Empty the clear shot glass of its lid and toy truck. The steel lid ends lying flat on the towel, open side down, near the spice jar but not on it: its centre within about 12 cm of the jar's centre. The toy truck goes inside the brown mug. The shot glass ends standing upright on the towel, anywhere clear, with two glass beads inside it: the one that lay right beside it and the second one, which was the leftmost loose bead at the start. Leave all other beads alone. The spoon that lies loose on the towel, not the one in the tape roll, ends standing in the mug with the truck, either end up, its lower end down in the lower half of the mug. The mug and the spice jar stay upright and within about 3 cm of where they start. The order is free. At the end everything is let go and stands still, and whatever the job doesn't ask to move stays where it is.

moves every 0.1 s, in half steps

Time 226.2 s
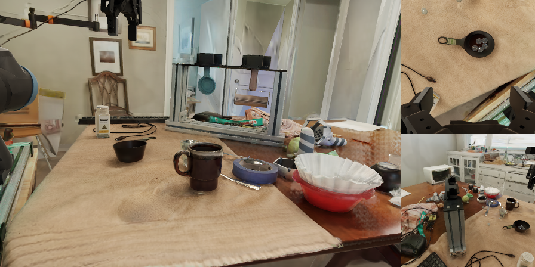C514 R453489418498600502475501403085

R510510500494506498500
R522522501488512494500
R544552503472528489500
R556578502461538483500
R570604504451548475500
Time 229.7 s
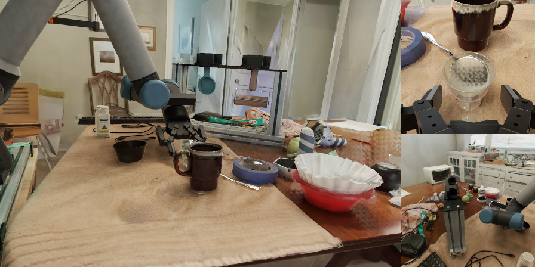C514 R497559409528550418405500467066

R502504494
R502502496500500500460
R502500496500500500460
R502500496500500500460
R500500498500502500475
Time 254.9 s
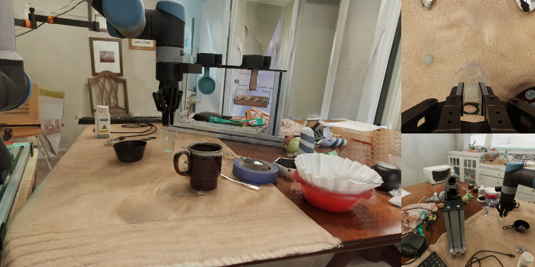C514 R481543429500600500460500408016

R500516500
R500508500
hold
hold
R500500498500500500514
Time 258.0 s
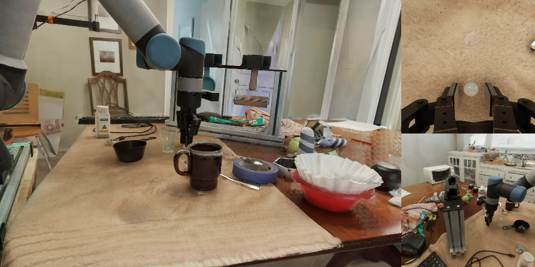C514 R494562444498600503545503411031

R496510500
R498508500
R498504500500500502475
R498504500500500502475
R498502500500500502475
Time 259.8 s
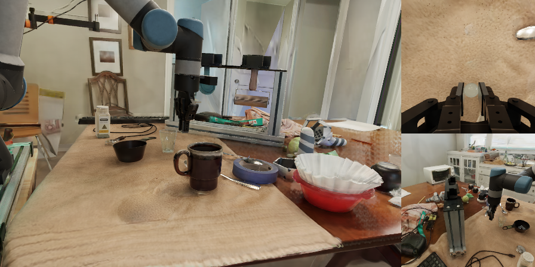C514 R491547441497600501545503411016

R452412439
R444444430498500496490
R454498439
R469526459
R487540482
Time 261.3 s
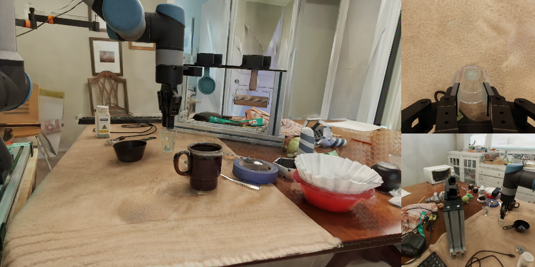C514 R481544429500600500545500411026

R506474492494520492500
R525468463490544484500
R540470439487558476500
R559488410489578466519
R563504400489584460519
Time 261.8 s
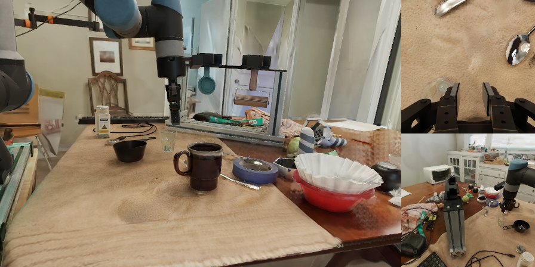C514 R488540417514598490505489401032

R561520402495584458531
R553526410497576460519
R542530431501560466513
R534530443501550472500
R521524465501532480500
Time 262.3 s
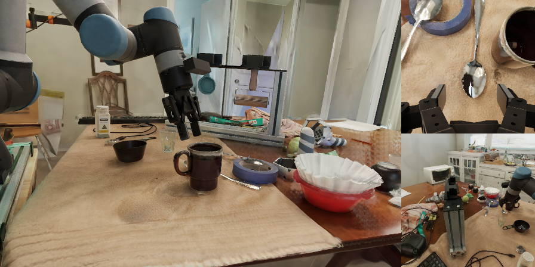C514 R499545400532592477453494412057

R513520476500522486500
R506512490500510494500
R502508494
hold
hold
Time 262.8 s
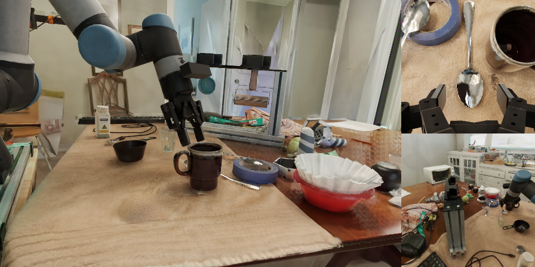C514 R500547398534591474447496415057

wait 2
R502516498
R506530496
R508552494
R510562492
R508558494
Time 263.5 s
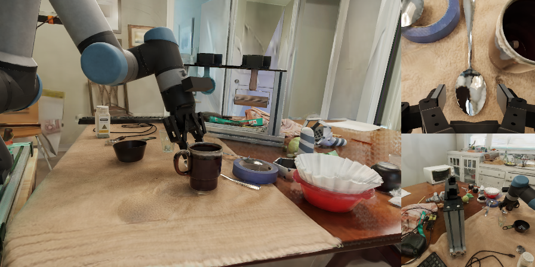C514 R502556397534590474447496416057

R506546494
R504530498
R502522498
R502512500
R502504500
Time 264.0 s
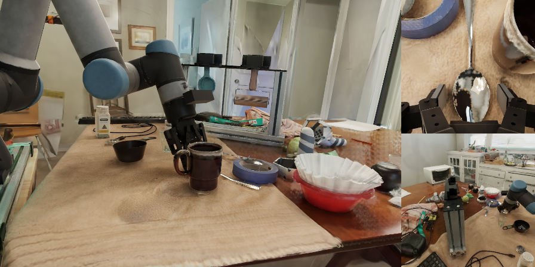C514 R502562396534590474447496416057

R500502500500500500470
R500502500500500500470
R502500500500500500471
R502500500500500500486
R500500500500500500487
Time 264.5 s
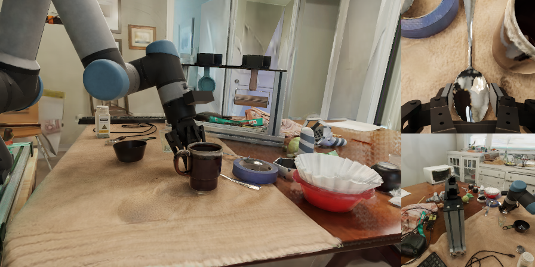C514 R502562396534591474447496416041

R500500500500500500487
R500500500500500500487
R500482500
R500464500
R500428500506500508490
R500406500512500516490
R500380500521500523490
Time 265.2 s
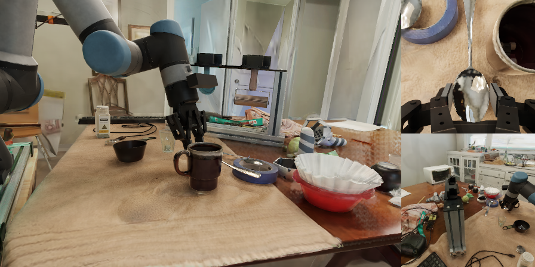C514 R502550396527594479447496415041

R496374500523500525490
R494368498523500527490
R490368498523500527490
R488370496523500527490
R484370496523500527490
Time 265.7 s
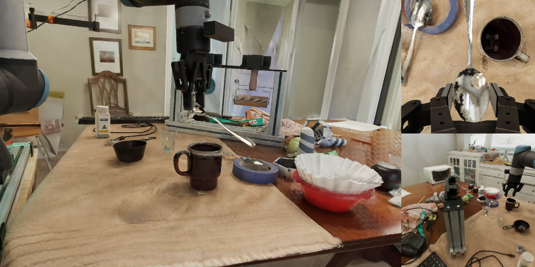C514 R499522396505600496447499415041

R480372493521500529490
R476370493521500529490
R468374489521500529490
R460376487521500529490
R447426480521500531490
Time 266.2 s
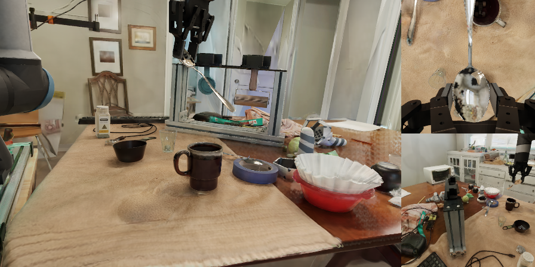C514 R492496393480597513447500415041

R439474476521500533490
R455536483517500529490
R476560493515500524490
R496562500510500516490
R496544498508500512490
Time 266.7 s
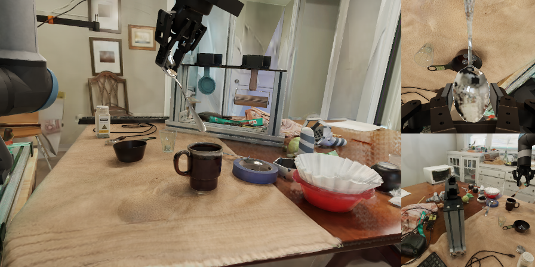C514 R484503391462589524447500415041

R500520500502500506490
R498510500
hold
hold
hold
R506518498
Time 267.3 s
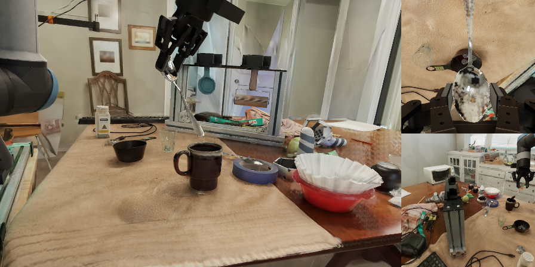C514 R484505391460588525447500415041

R512536494
R518558489
R520566487
R518564487
R518558487
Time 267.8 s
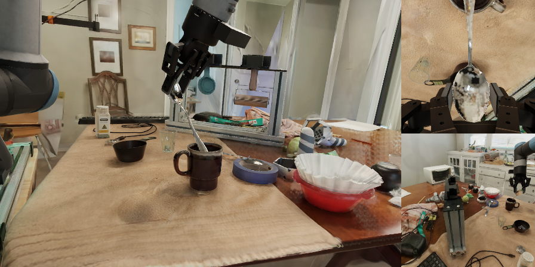C514 R488517388460588525447500415041

R512544490
R512538492
R508528494
R508528494
R504516496
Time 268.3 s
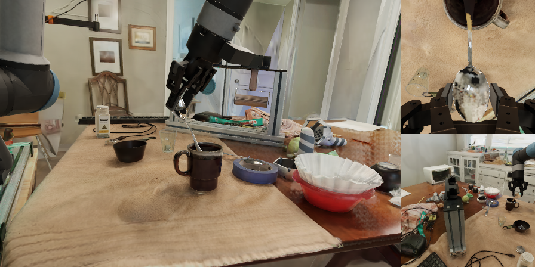C514 R490524387460588525447500415041

R502510498
hold
hold
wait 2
R500500500502500500517
R500498500502500500517
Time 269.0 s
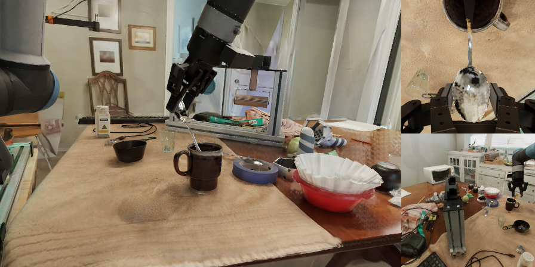C514 R491525387460588525447500415045

R500496500500500500517
R502496498500500500509
R508482496
R516468492
R526442485
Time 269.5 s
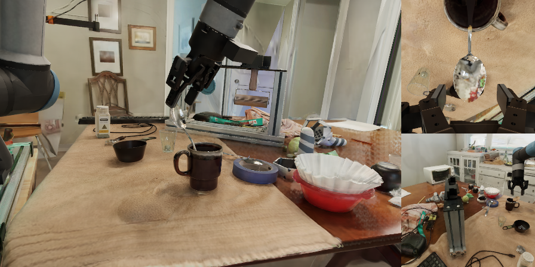C514 R492521386460588525447500415057

R531428481
R533412479
R531406481
R525412483
R522422487
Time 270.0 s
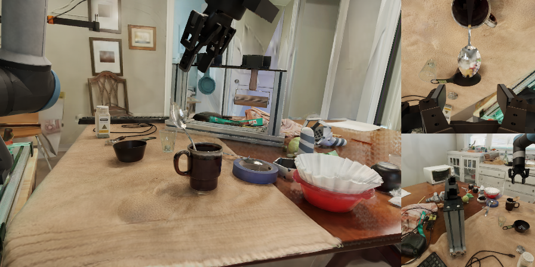C514 R498503382460588525447500415057

R516444492
R512458494
R506480496
R504490496
R502496498
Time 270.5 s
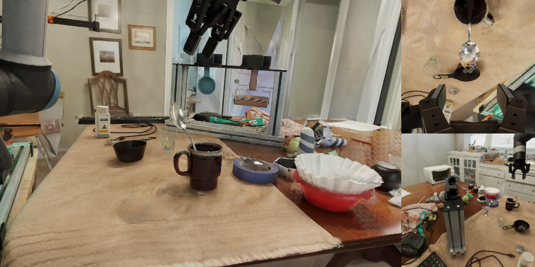C514 R500497381460588525447500415057

R502496498
hold
hold
hold
hold
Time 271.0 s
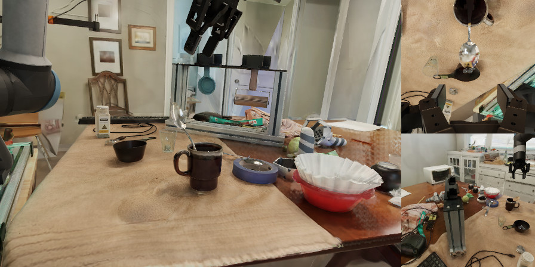C514 R500496381460588525447500415057

hold
hold
hold
hold
hold
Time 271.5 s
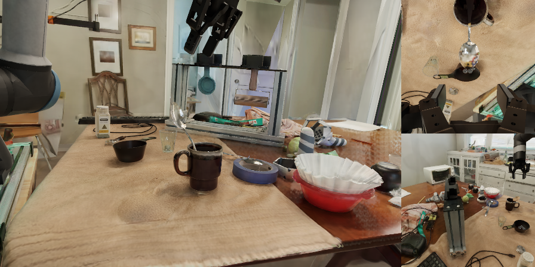C514 R500496381460588525447500415057

done
